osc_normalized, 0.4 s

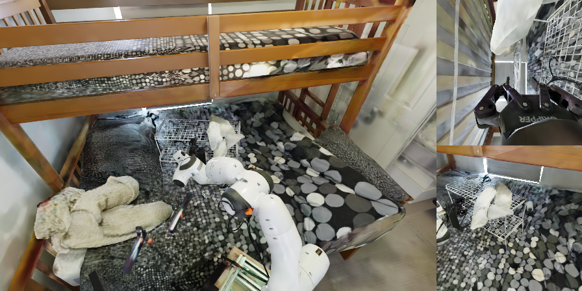R 788 -373 345, 43 -90 -2, 0 1 -100, 60. Camera 73 351 1192, 45 -60 -66, -81 -59 -2

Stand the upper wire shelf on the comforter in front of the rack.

[0.048, -0.106, -0.008, -0.015, 0.003, -0.013, -0.36]
